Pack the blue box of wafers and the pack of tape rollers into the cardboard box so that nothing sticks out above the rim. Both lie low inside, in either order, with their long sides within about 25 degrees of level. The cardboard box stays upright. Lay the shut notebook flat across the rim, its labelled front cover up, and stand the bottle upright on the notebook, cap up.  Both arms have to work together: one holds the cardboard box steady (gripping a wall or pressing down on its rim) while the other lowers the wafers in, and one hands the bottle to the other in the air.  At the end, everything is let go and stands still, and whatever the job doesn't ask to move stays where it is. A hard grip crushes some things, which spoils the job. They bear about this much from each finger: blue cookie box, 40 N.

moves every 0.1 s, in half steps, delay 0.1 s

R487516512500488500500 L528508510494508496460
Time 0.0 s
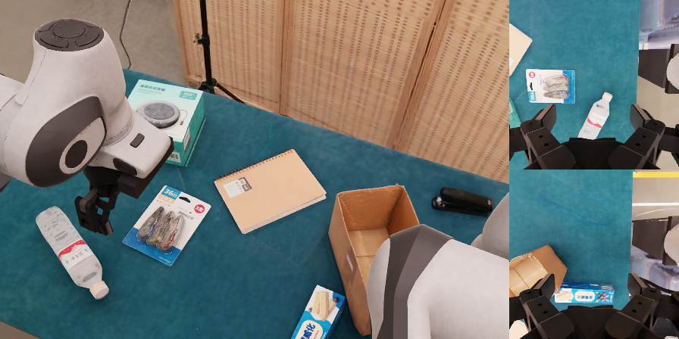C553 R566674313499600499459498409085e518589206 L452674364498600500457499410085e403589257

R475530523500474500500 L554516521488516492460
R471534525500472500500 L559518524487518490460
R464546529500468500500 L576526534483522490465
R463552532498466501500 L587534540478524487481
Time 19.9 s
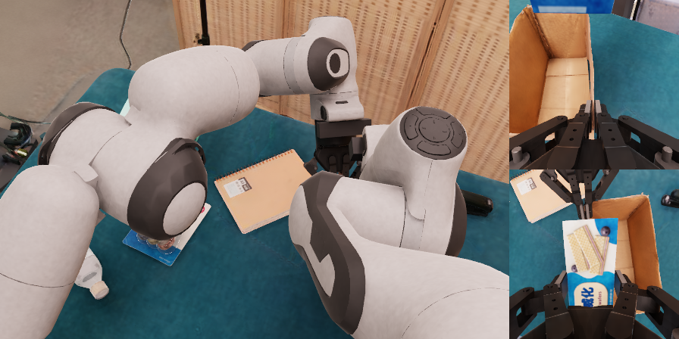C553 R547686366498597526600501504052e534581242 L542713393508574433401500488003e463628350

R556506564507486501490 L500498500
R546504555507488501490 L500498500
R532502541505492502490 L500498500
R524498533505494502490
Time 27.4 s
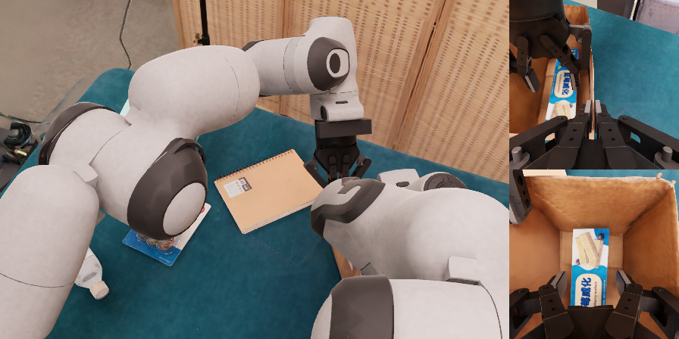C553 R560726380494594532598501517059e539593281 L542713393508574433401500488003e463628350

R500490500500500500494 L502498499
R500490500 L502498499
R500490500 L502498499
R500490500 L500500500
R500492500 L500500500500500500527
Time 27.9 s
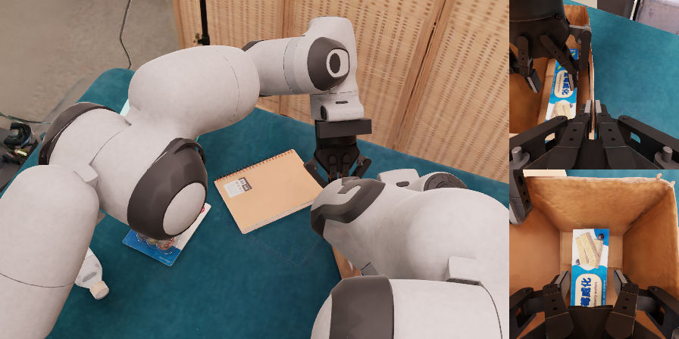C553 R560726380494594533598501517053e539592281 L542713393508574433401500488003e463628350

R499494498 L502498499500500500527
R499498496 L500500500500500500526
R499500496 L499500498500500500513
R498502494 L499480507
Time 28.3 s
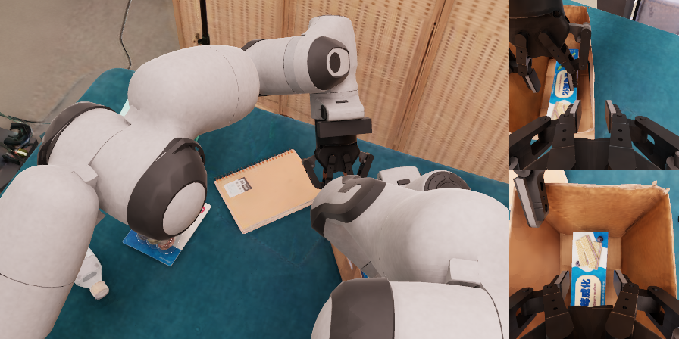C553 R561725381494594533598500517053e539592280 L542712393508574434401500488030e463627350

R498502494 L497458514
R498502494 L496434523
R499502496 L495416530
R499472496 L467432535504504500540
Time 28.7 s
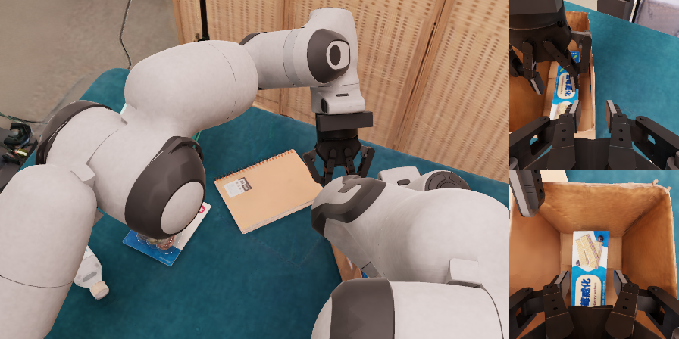C553 R561725380494594533598500518053e539592280 L542707394508575434401501489030e462626349

R499442498 L440456537513510499540
R499414498 L417494529516514498540
R497398497 L403520517518518497540
R496394495 L399540506520520496528
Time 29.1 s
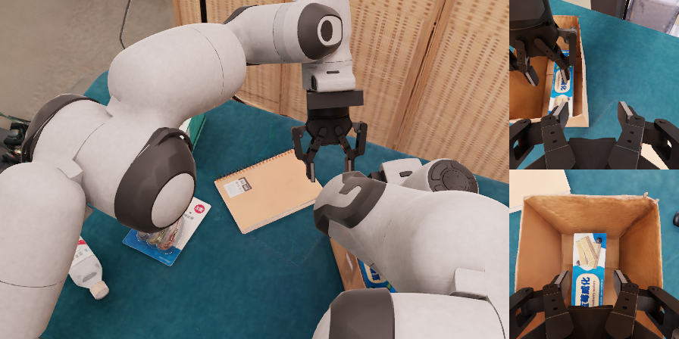C553 R561718381494595532598500518053e538590276 L535700400507579438400502492064e459622349

R495426493 L425534496514514498515
R491432495500502500533 L426534493516514498500
R490436497500502500533 L423536497518516497500
R486428503500500500531 L410540502522518495500
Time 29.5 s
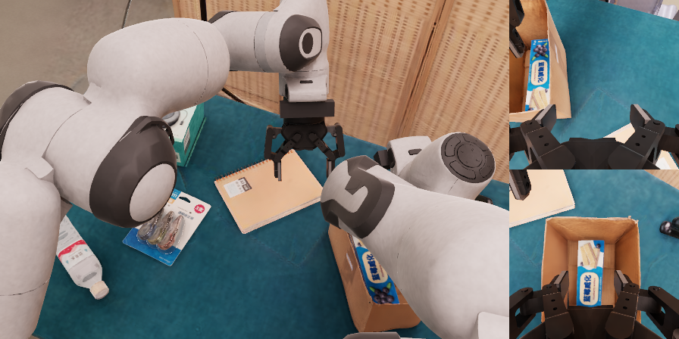C553 R561705380494594532598501518060e537586267 L524705401503583445400504500085e455613345

R489442504500500500519 L428530499516514496500
R468462522495494498508 L424530498516514496500
R449484540488488496500 L421530502517516495500
R428502557483484494500 L412538505522518495500
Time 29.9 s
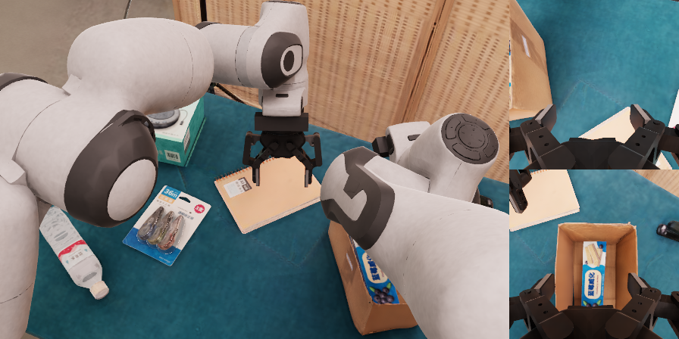C553 R558697380494595530598500519085e537584262 L514711401501588452400505507085e451607341

R441508556488488496500 L430528502516514498500
R439518568488488496500 L427528501516514498500
R439528572485488495500 L424528505518514497500
R432534577483486494500 L417534508522516495500
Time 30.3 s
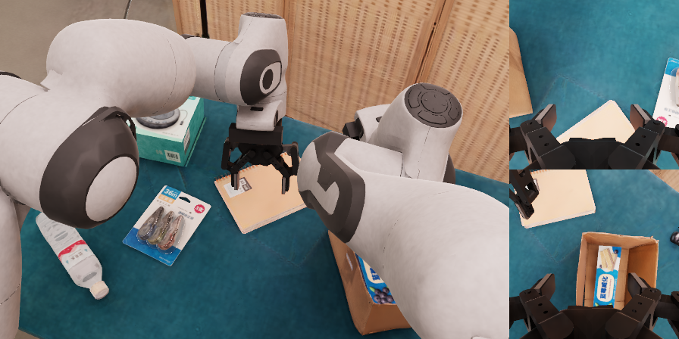C553 R548696384494597523597500526085e535585265 L503716402499592460401506515085e447602337

R443530573485488495500 L431528504516514496500
R437534575485486495500 L426528504516514496500
R434538576485484495500 L422530505518516497500
R426540579483482494500 L416534510522518495500
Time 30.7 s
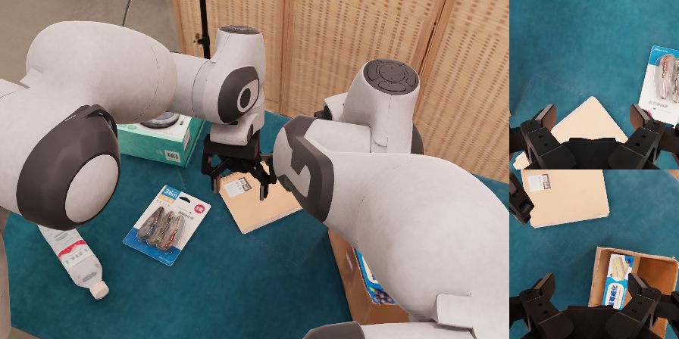C553 R539698390496599514595499533085e533588273 L493721402499595468403506522085e444598334

R439536572485486495500 L431526506518514497500
R440550571485488495500 L427526506518514497500
R443562568485486495500 L423526507518514497500
R440574570483484496500 L416532510522516495500
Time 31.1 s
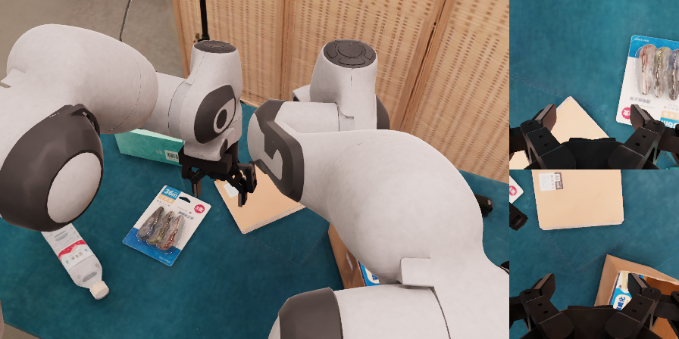C553 R530702396498600506592499540085e531593282 L483726403498597477405505529085e440595331

R449566561487488499500 L430524509516512498500
R456578557492492501500 L426526508516514498500
R466590550 L424526509518514497500
R469600545 L416530512523516497500
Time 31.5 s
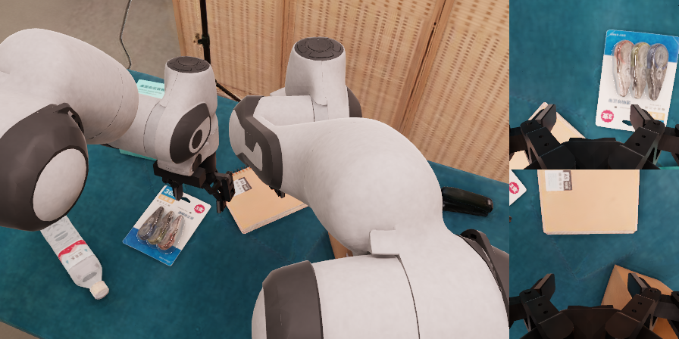C553 R524710400500600499589500545085e529600291 L473731404499599485407504536085e437593330

R473584541 L430524509516512498500
R477590539 L436520507514512498500
R480590536 L445516509513512499500
R484590535505500502500 L451512513513510499500
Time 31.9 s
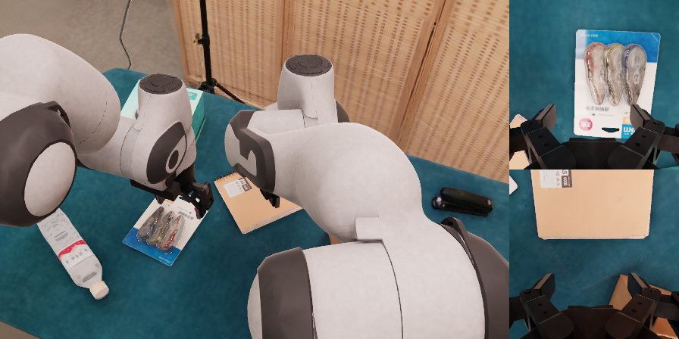C553 R522721402501600497589501546085e528605297 L463736404500600493409503542085e435592329

R485586532505500502500 L455512512513508499500
R487568531505500502500 L463508511508506499500
R487558531506500504500 L474502510506504500500
R487550531506500504500 L485498510
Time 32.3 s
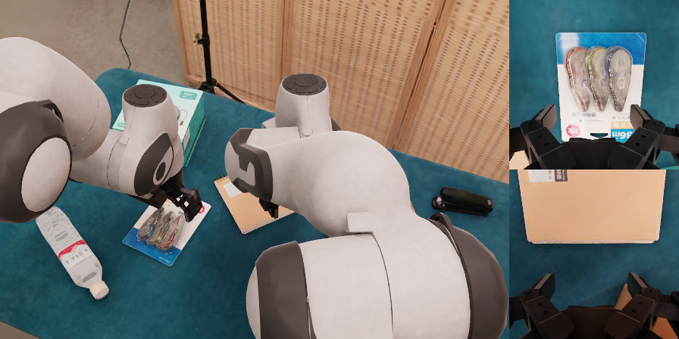C553 R522731402501600497589500546085e528609301 L458738405500600498411501546085e433592330

R486546529506502504500 L490494513
R486544529506502504500 L492494512
R486544529506500504500 L491494510
R486542529506500504500 L493496509
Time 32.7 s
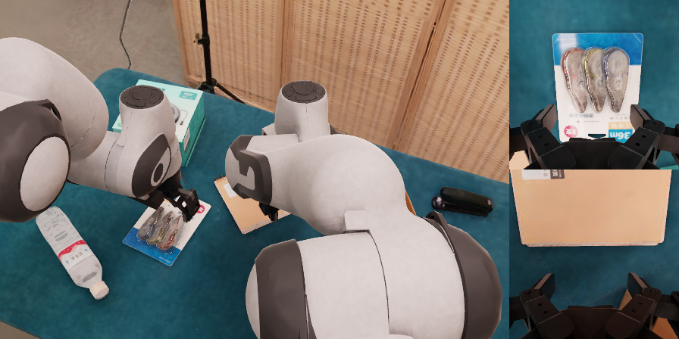C553 R522735402501600497589500545085e528611302 L457738405501600499411501546085e433592329

R486542529506500504500 L492498507
R486542529506500504500 L495500504
R486538529506500504500
R485532528504500505500
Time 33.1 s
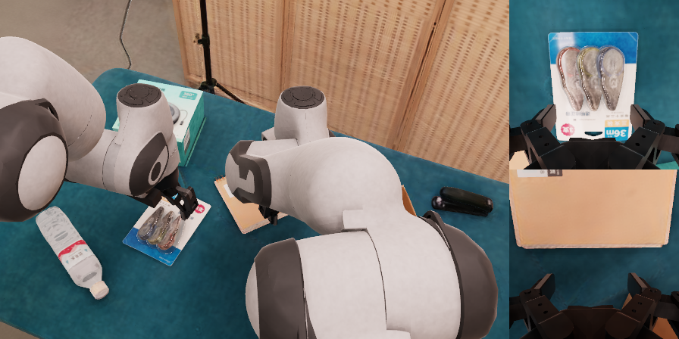C553 R522738402501600497589500545085e528612303 L456737406500600500411501546085e432592329

R485526528
R487522527504500505500
R487522527506500504500
R487522527504500505500
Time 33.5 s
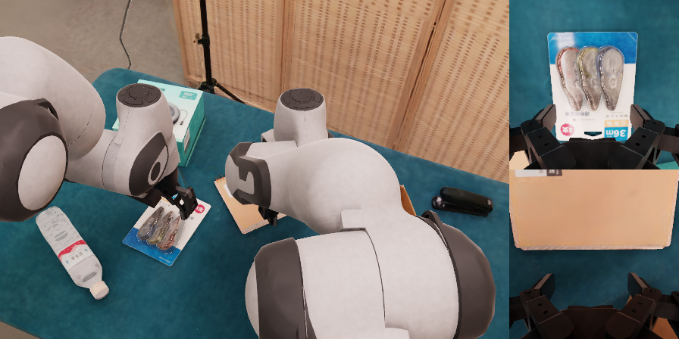C553 R521739403501600497589500546085e528613304 L456737406500600500411500547085e432592329

R490522523
R494518517
R500510511
R502502506
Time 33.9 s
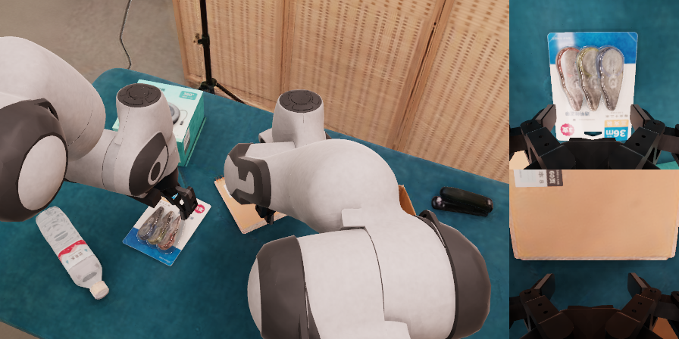C553 R520742405499600499589501546085e528616306 L456737406500600500411500547085e432592329

R500494500
R499492498
R498492494
R500494494
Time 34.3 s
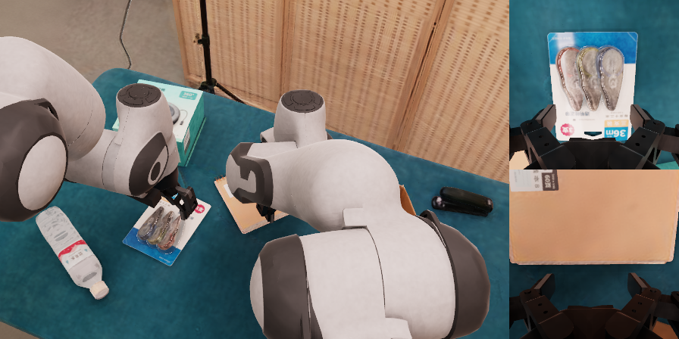C553 R520742407499600499589501545085e528617307 L456737406500600500411500547085e432592329

R501494493
R501494493
R501494493
R501494493
R501494493
R501496493
R501498491
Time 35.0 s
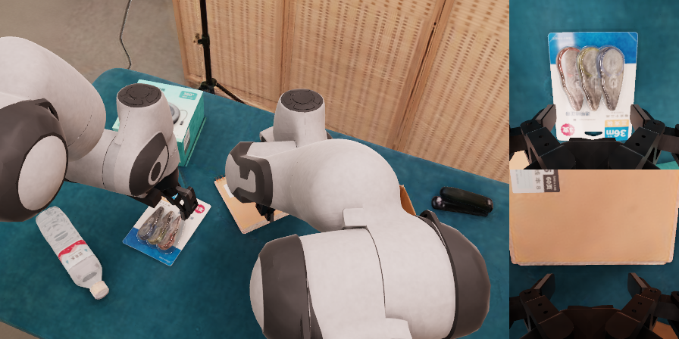C553 R520742407499600500589501545085e528617306 L456737406500600500412500547085e433592329

R501498491
R501500491
R500500494
hold
